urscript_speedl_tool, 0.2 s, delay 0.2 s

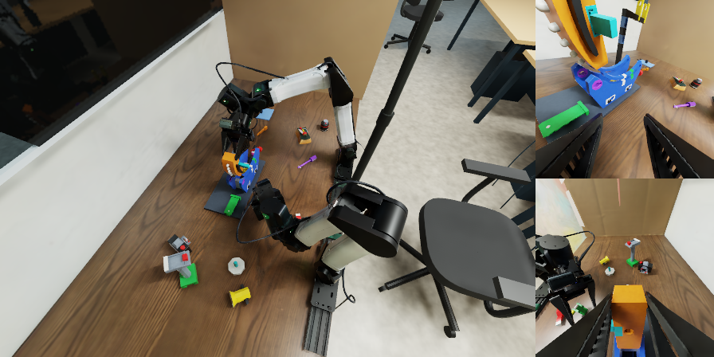R -119 535 516, -28 37 -89, -95 0 30, 41. L -15 666 463, -28 26 92, 92 -20 34, 52. Camera 782, 0 79 62, 100 0 0

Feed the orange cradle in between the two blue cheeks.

speedl(in_tool([-0.027, -0.004, 0.010, 0.00, -0.02, 0.01]), a=5) # right
rq_move(179) # right
speedl(in_tool([0.000, 0.000, 0.000, 0.00, 0.00, 0.00]), a=5) # left
rq_move(115) # left
